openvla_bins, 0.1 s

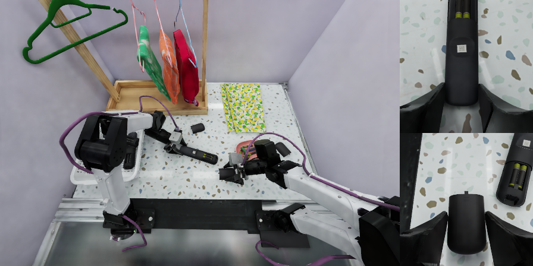R 115 174 635, -89 23 39, -1 -88 48, 50. L -83 81 731, 85 46 26, -30 83 -47, 46. Camera 703, 0 -47 -88

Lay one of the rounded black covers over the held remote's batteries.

121 120 132 128 131 136 26 128 128 128 128 128 128 0
